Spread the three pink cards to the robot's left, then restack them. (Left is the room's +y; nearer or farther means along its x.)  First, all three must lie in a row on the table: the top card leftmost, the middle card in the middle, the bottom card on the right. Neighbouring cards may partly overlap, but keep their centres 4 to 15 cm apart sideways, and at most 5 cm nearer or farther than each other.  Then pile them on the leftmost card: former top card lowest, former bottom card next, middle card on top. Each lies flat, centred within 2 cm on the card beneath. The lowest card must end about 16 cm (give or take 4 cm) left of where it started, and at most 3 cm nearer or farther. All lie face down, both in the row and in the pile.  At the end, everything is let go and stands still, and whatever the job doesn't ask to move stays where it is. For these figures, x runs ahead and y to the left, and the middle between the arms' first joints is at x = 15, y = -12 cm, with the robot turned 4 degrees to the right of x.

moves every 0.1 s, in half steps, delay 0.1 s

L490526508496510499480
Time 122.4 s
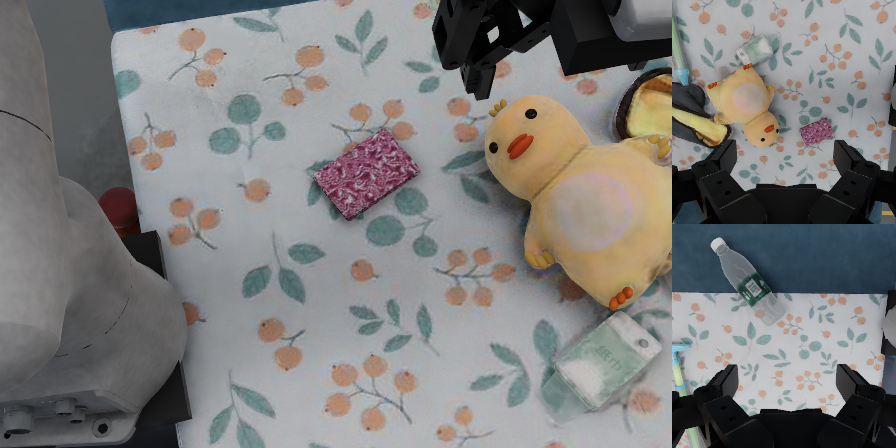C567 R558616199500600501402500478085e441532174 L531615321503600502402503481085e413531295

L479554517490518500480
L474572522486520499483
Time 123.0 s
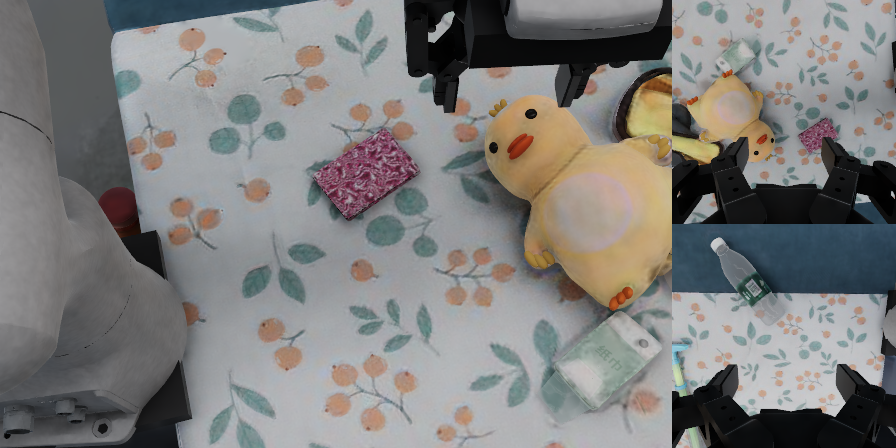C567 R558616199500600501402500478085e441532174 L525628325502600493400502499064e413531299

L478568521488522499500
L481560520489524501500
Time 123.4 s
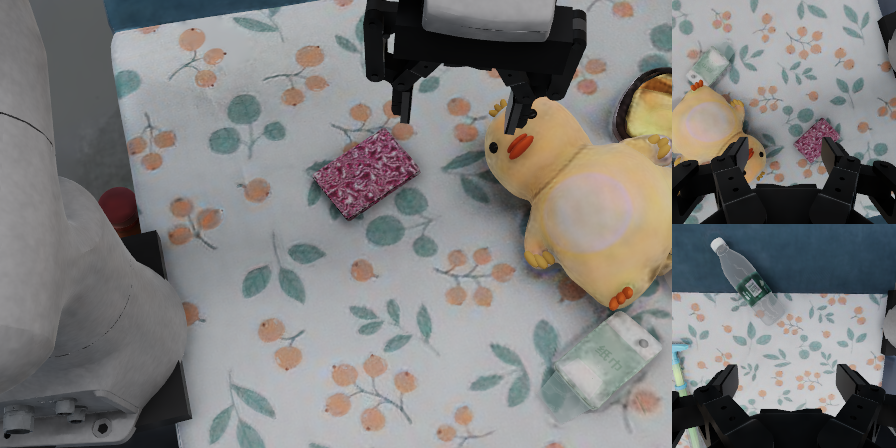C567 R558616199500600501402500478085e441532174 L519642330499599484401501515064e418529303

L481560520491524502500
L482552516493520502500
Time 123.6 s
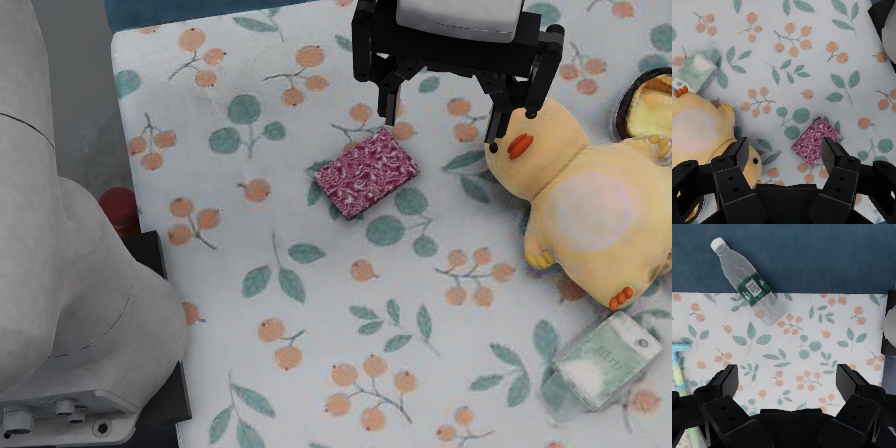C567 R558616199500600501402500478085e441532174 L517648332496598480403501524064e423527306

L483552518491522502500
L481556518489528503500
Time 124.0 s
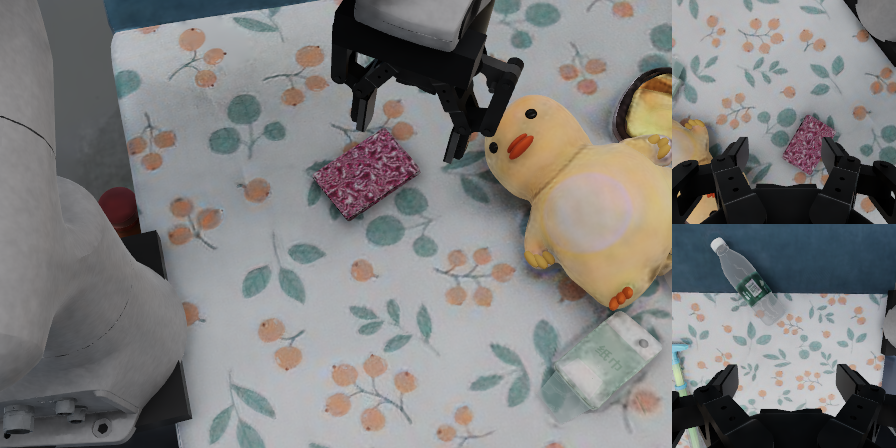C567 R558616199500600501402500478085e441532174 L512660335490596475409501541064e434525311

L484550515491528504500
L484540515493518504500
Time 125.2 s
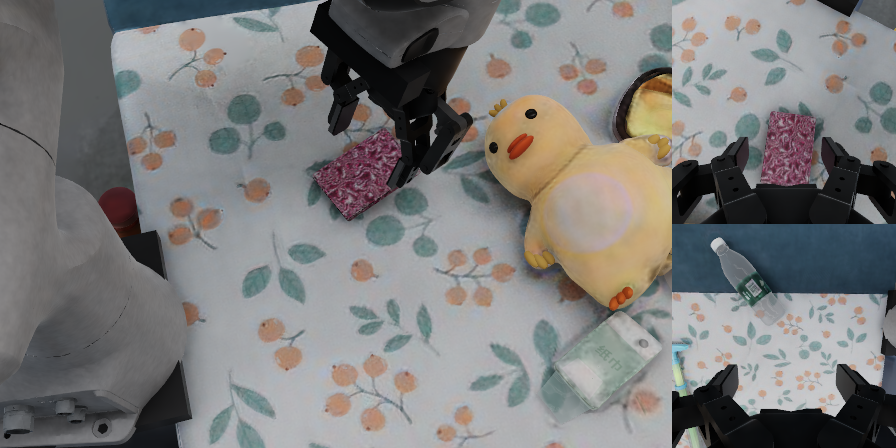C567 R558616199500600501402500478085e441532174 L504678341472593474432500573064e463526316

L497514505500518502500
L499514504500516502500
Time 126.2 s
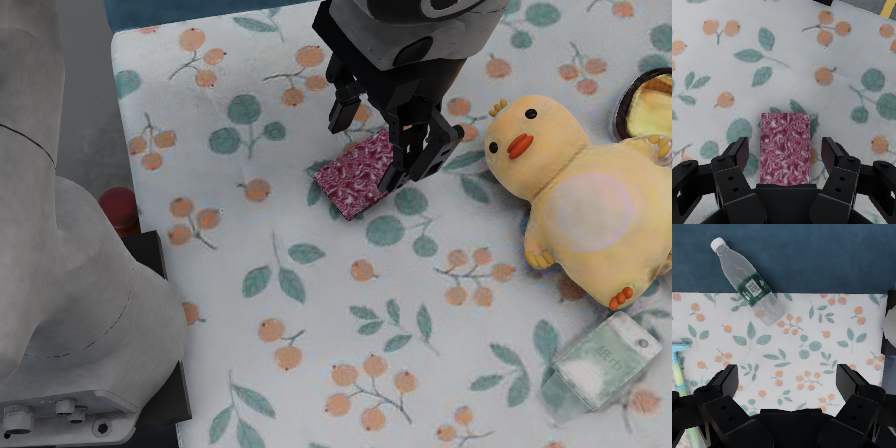C567 R558616199500600501402500478085e441532174 L503680342469592476441501581064e468527316

L498514500
L500514500
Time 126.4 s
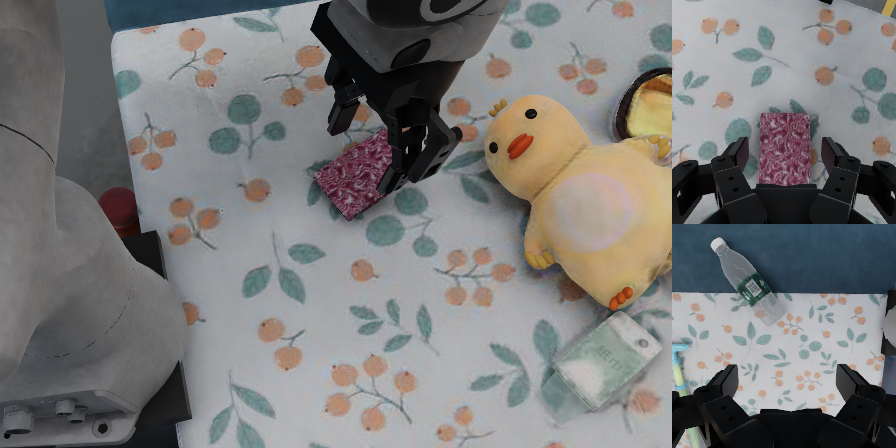C567 R558616199500600501402500478085e441532174 L503682342469592476441501581064e469527316

L502512500
L502512500
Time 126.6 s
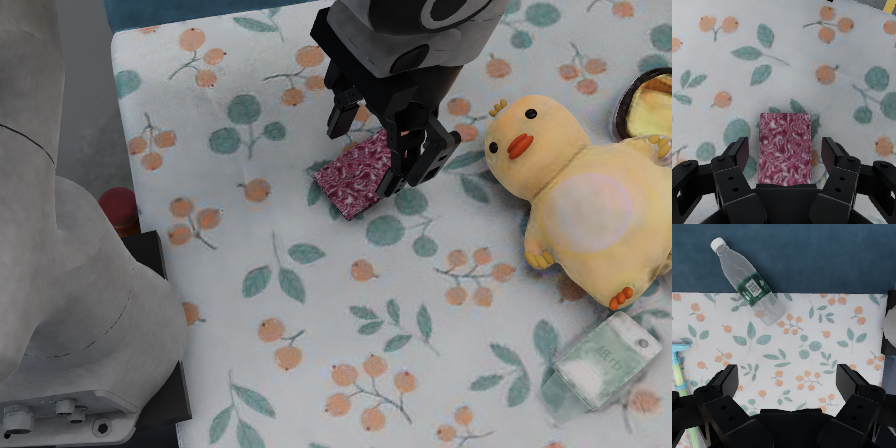C567 R558616199500600501402500478085e441532174 L503683342469592476441501581064e471528316

L502512500
L502514500
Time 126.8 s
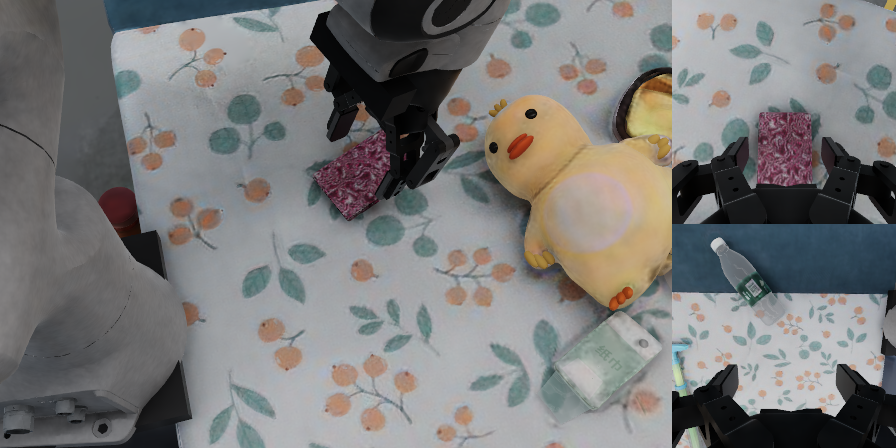C567 R558616199500600501402500478085e441532174 L503684342469592476441501581064e472528316

L501512502
L501512502
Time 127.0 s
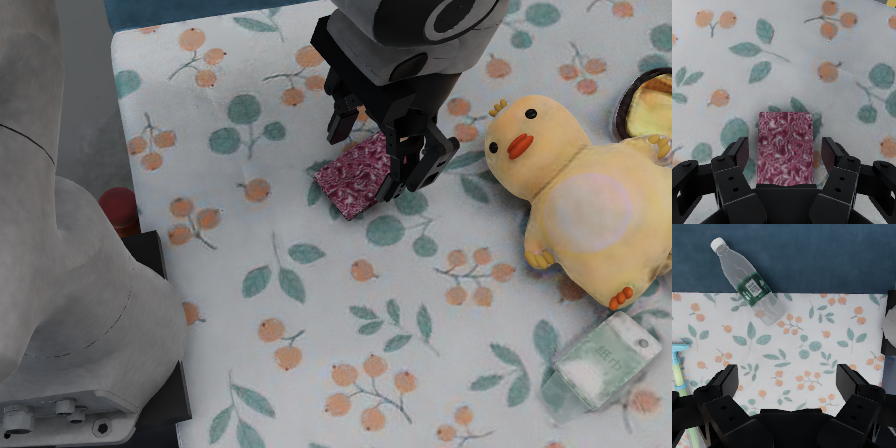C567 R558616199500600501402500478085e441532174 L503685342469592476441501581064e474529315

L502512500
L500512500
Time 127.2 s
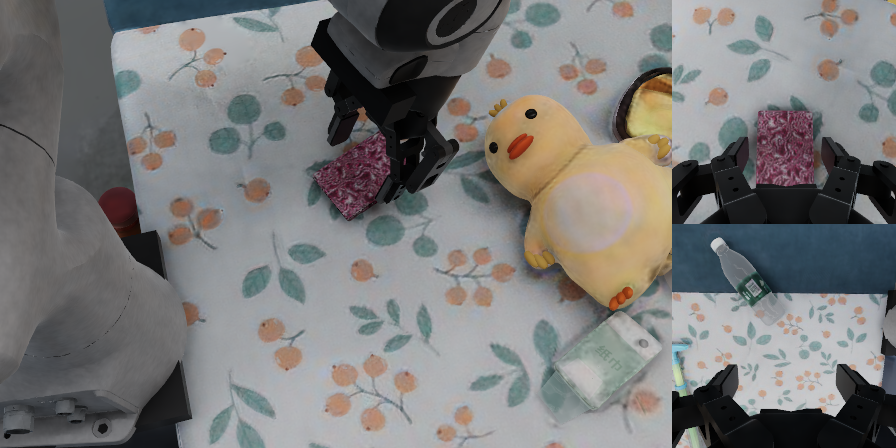C567 R558616199500600501402500478085e441532174 L503686342469592476441501581064e476529315

L502514500
L502514500
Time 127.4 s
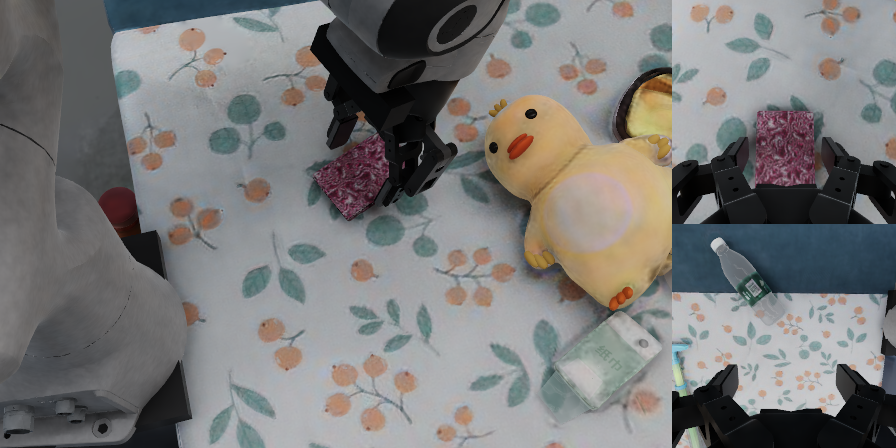C567 R558616199500600501402500478085e441532174 L503688342469592476441501581064e477530315

L501512502
L501508502
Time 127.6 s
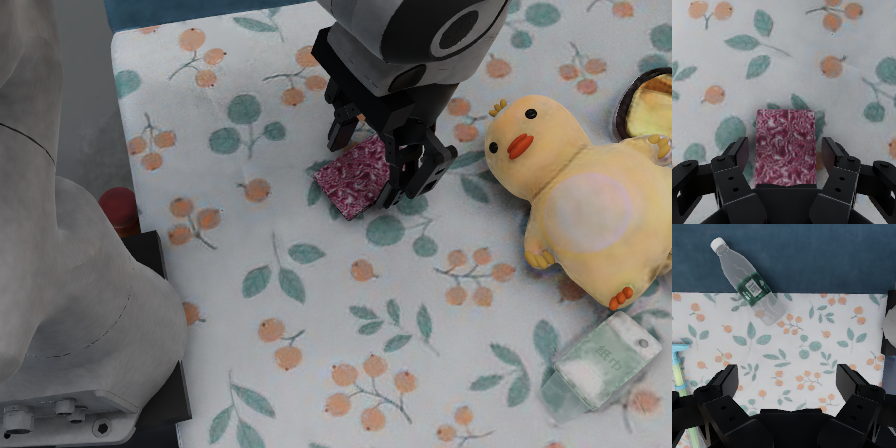C567 R558616199500600501402500478085e441532174 L503689342469592476441501581064e479530315

L502504500
L502506500
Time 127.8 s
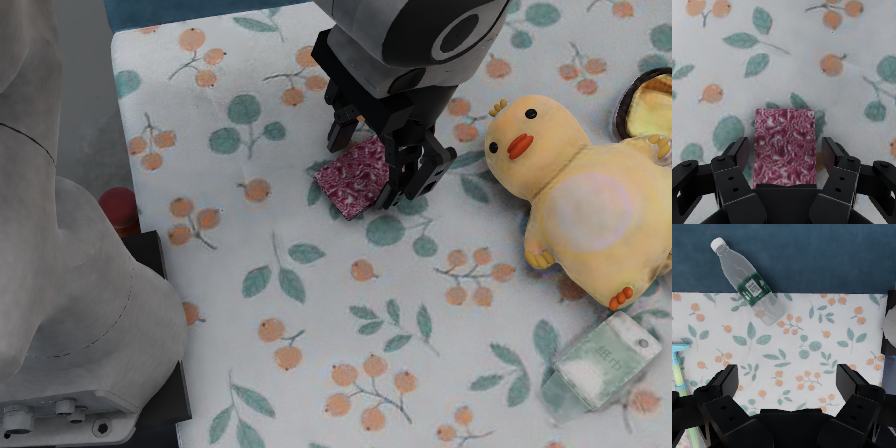C567 R558616199500600501402500478085e441532174 L503689342469592476441501581064e480531316

L500508500
L502508500
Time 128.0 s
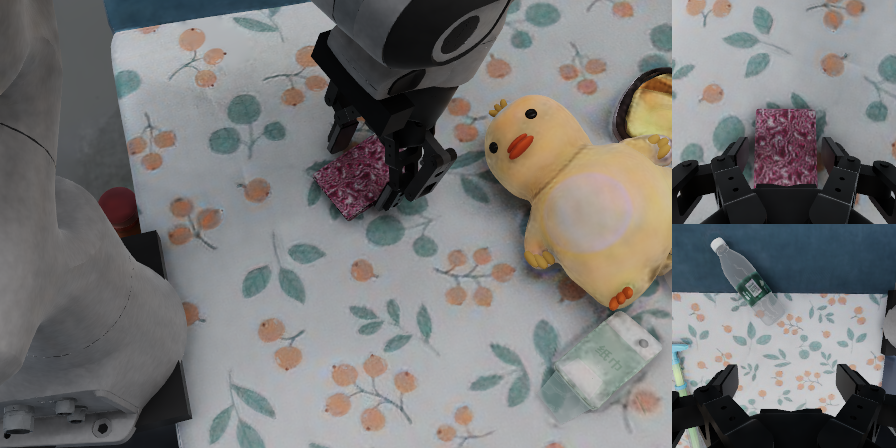C567 R558616199500600501402500478085e441532174 L503690342469592476441501581064e480531316

L502506500
L502504500
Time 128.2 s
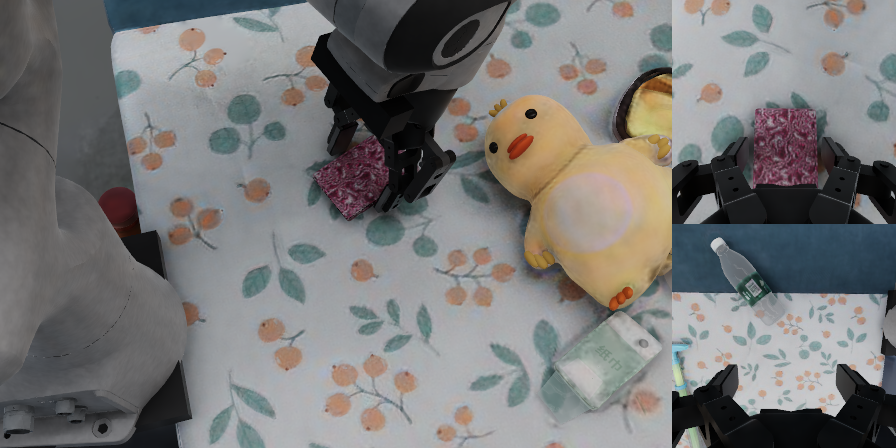C567 R558616199500600501402500478085e441532174 L503691342469592476441501581064e481531316

L500500500
hold
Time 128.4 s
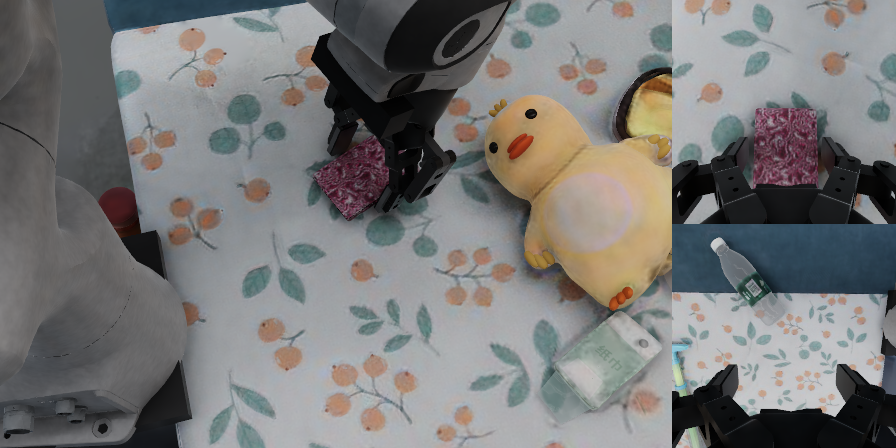C567 R558616199500600501402500478085e441532174 L503691342469592476441501581065e481531316

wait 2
L500494500
L500488502
L497490505
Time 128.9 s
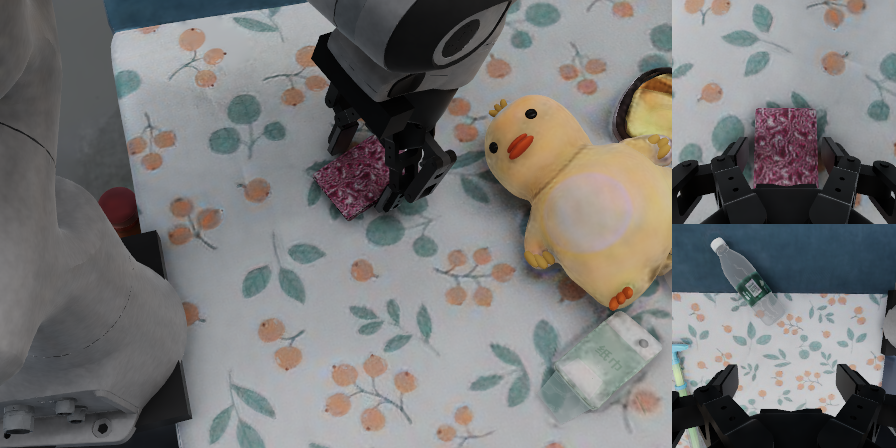C567 R558616199500600501402500478085e441532174 L503690342469592476441501581065e480531316

L491494510
L489500512
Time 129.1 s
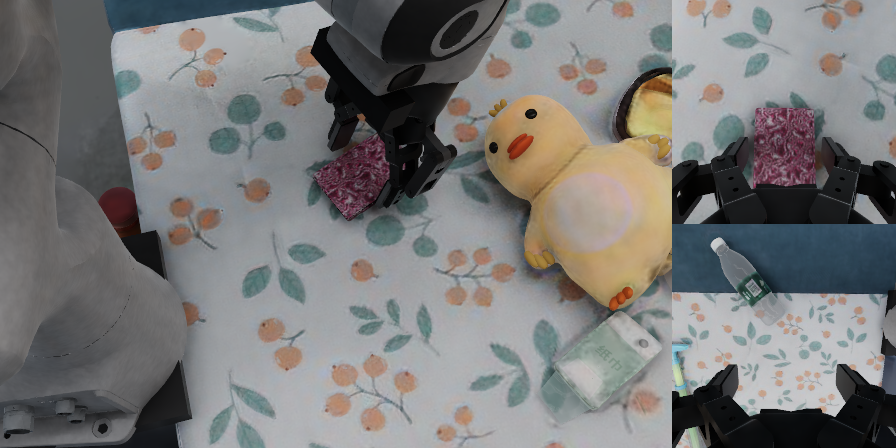C567 R558616199500600501402500478085e441532174 L503689343469592476441501581065e479531316

L494500509
L497500503
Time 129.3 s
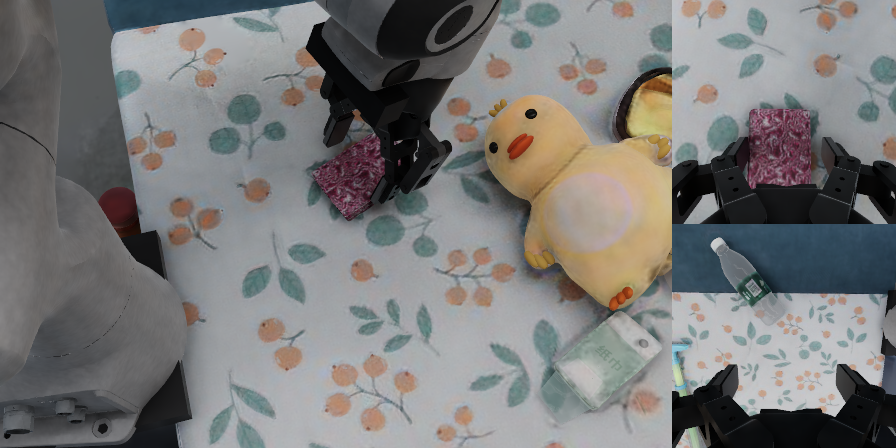C567 R558616199500600501402500478085e441532174 L502689344469592476441501581065e479531316

hold
hold
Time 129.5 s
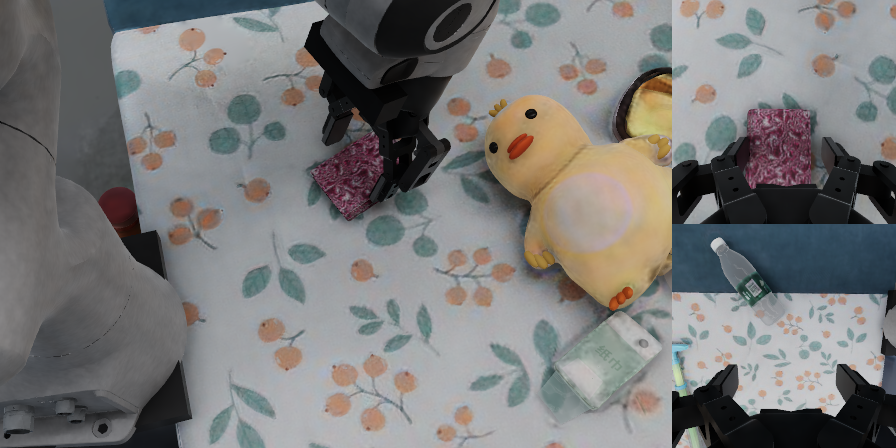C567 R558616199500600501402500478085e441532174 L502689344469592476441501581065e479531316

L500500502500500502475
L497498503500500502475
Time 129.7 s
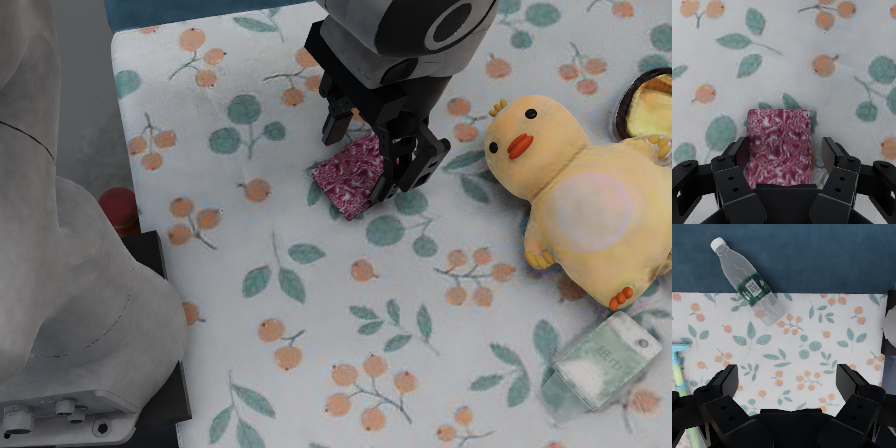C567 R558616199500600501402500478085e441532174 L502689344469592476441501581063e479531316

L499498504500500502479
L497500503502500500487
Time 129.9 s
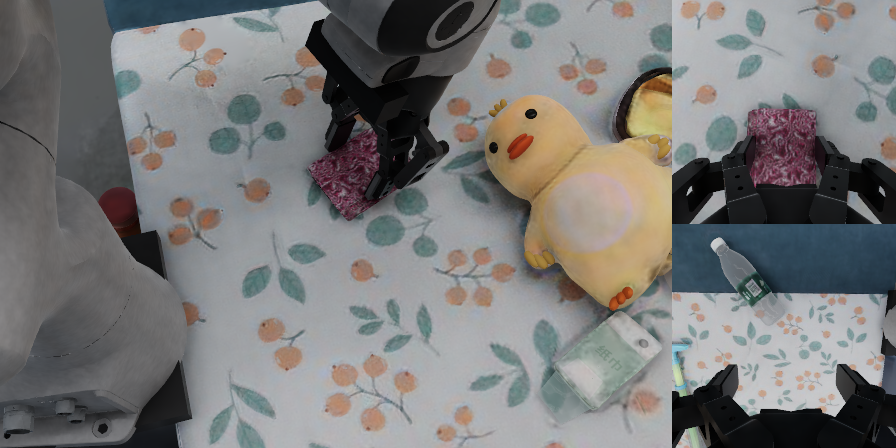C567 R558616199500600501402500478085e441532174 L502689344469592476441501581052e479531316

L498502501502500500488
L498502500500500500488
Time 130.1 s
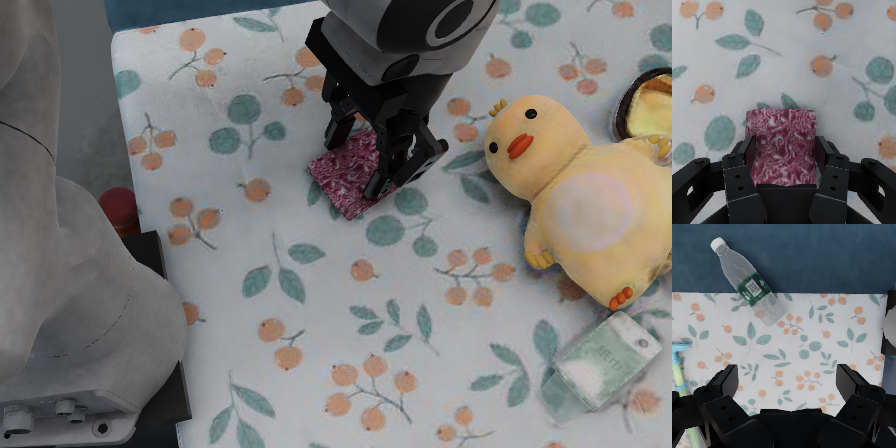C567 R558616199500600501402500478085e441532174 L501689344468592476441501581052e479531316

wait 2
L498494501
L499488504
L490488532
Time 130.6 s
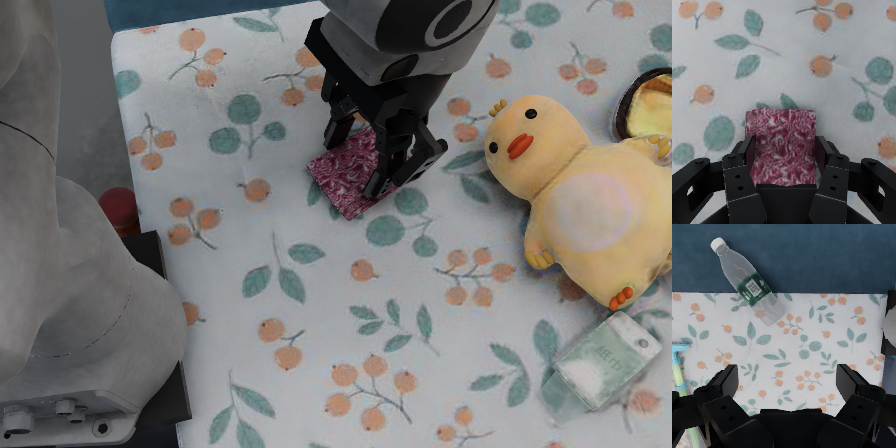C567 R558616199500600501402500478085e441532174 L501689344468592476441501581052e478530316

L483492558
L482496562
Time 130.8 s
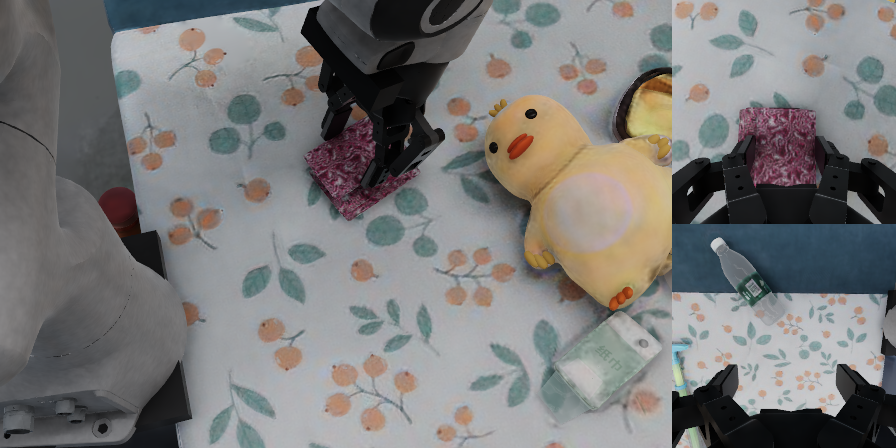C567 R558616199500600501402500478085e441532174 L500688348469592476441501581052e477530317

L486498556
L487498559
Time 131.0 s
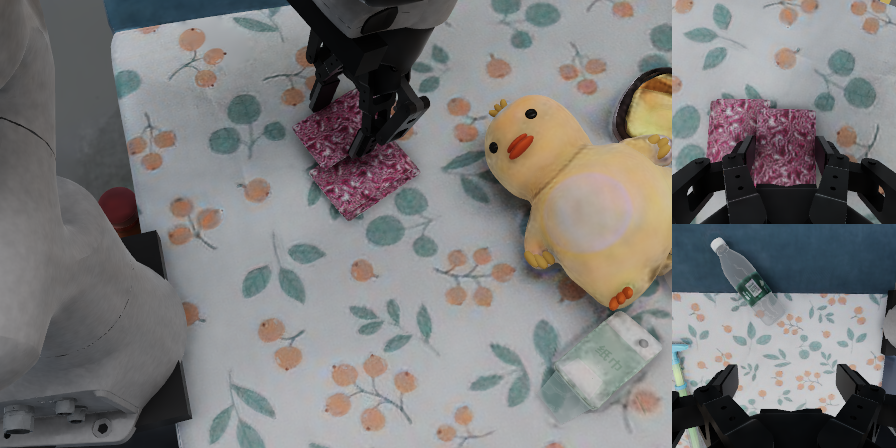C567 R558616199500600501402500478085e441532174 L498687355469592476441501580052e478531320

L480498571
L489498545
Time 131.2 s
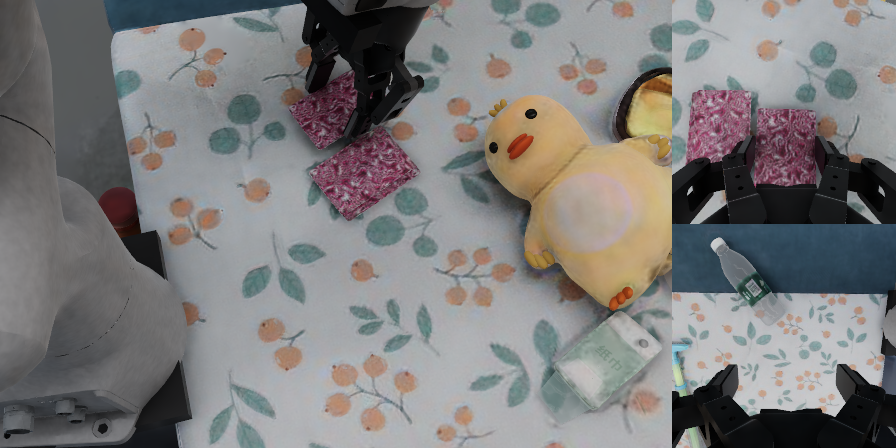C567 R558616199500600501402500478085e441532174 L496688361469592476441500581052e480532321

L493498537
L491498543
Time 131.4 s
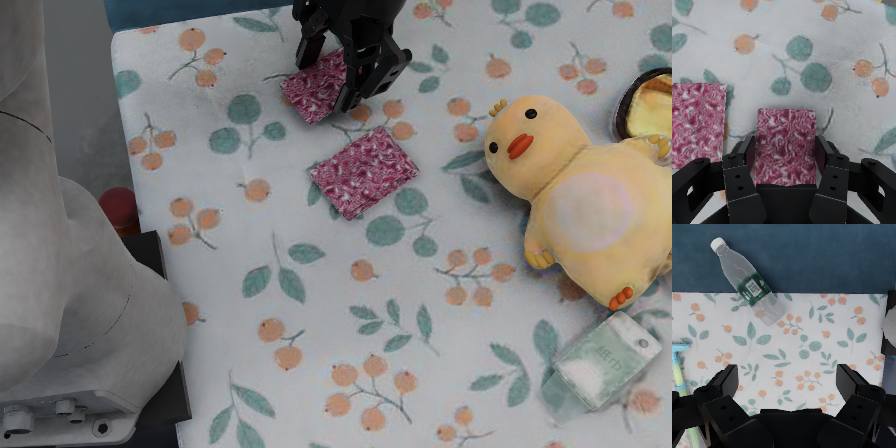C567 R558616199500600501402500478085e441532174 L495687366469592476441501581052e481533323

L485498558e499508529
L490496541e491504527
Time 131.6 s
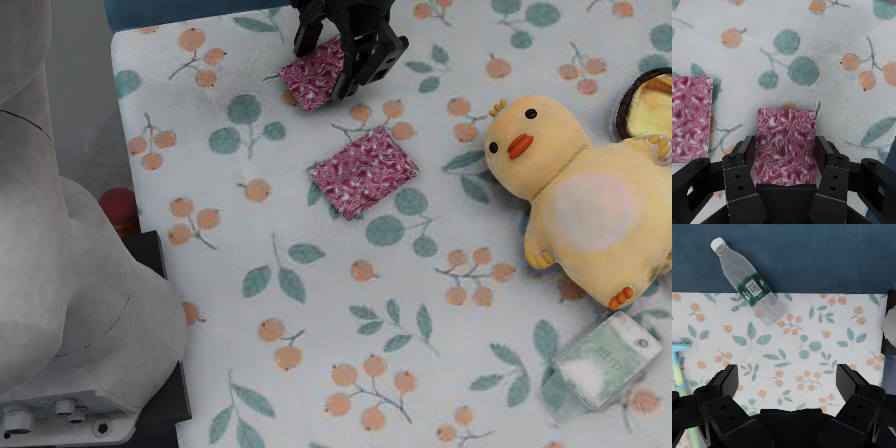C567 R558616199500600501402500478085e441532174 L493688371468592476441500581052e481534325

L495500528
L497502522
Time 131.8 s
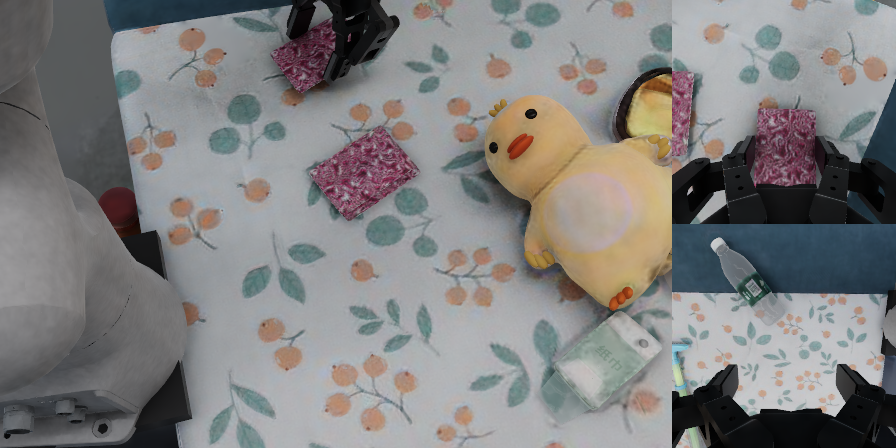C567 R558616199500600501402500478085e441532174 L492687375469592476441501581052e481534328

L497504522
L497502520
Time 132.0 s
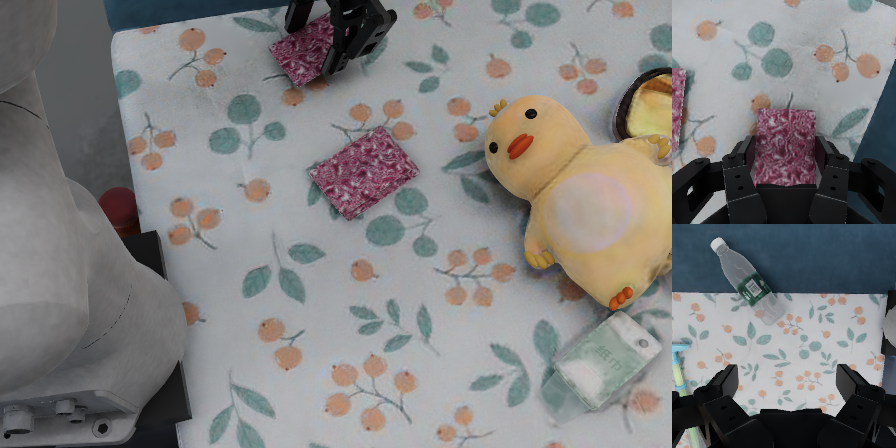C567 R558616199500600501402500478085e441532174 L491688377468592476441500581052e482535329

L500502516
L499502514e487502519
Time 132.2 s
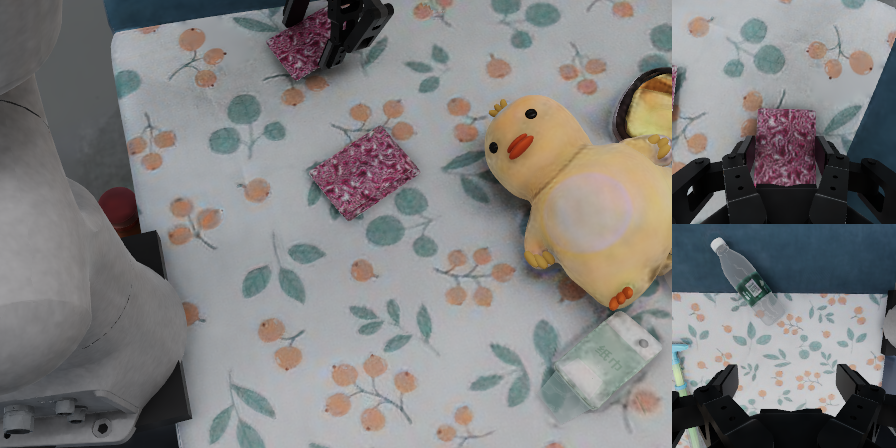C567 R558616199500600501402500478085e441532174 L491688379468592476441500581052e482536330

L499502514e484500521
L499498514
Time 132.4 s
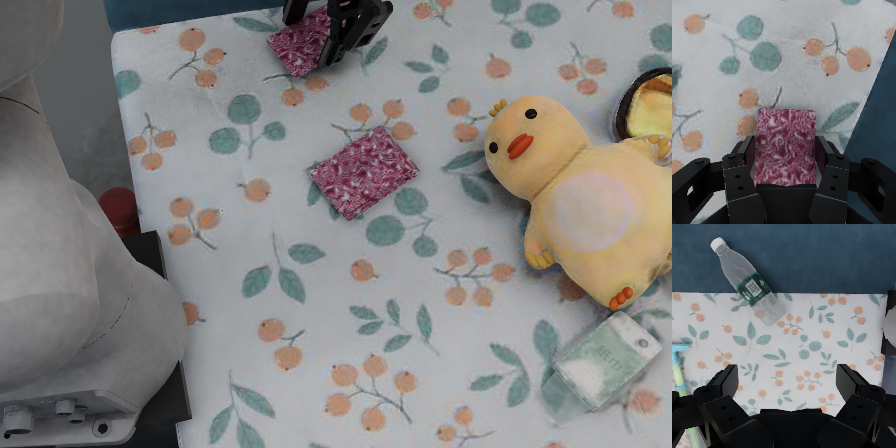C567 R558616199500600501402500478085e441532174 L490689380468592476441501581052e482536331

L502498507
L507504498
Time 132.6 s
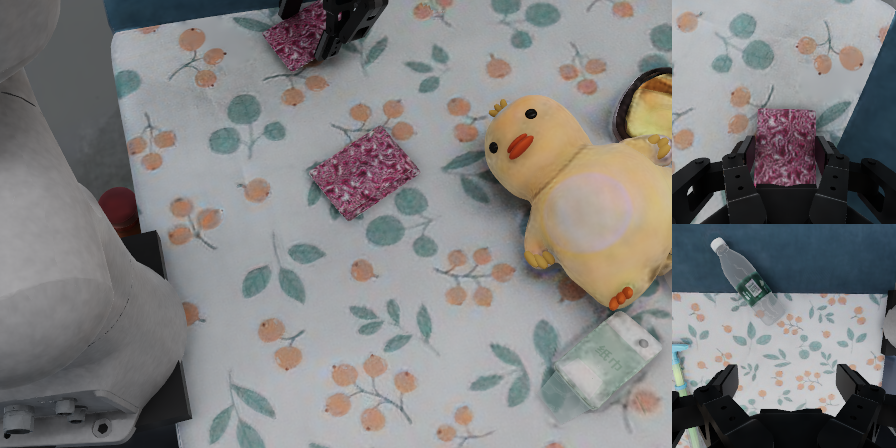C567 R558616199500600501402500478085e441532174 L490689382468592476441501581052e481536333

L502502499500500500514
L501500502502500500513e485498509
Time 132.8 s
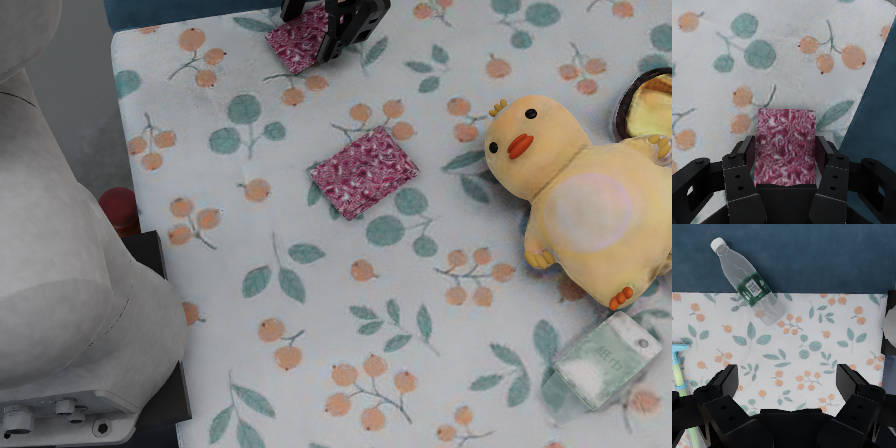C567 R558616199500600501402500478085e441532174 L490690381468592476441501581052e481537333

L504496501500500498513e484496508
L501496502500500500505
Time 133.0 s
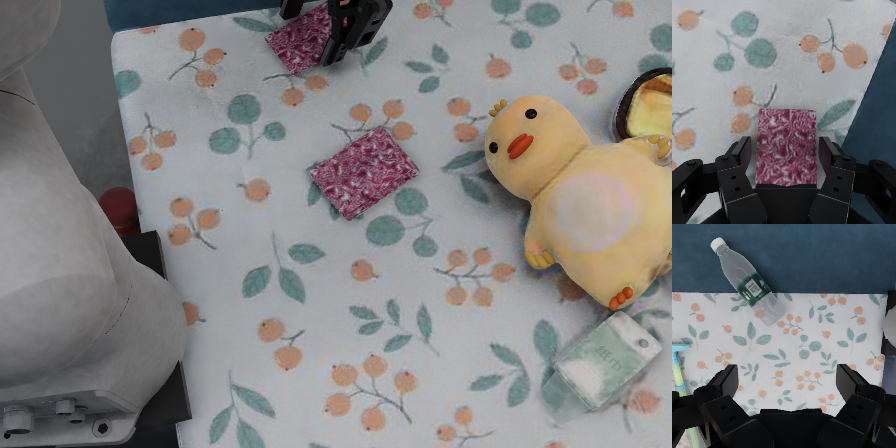C567 R558616199500600501402500478085e441532174 L490690381468592476441500581062e480537334

hold
L504498499
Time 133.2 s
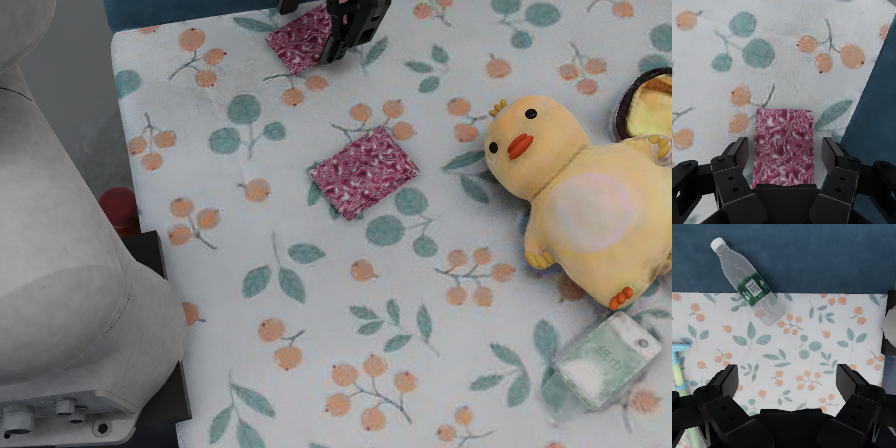C567 R558616199500600501402500478085e441532174 L490690381468592476441500581065e479536334

hold
hold
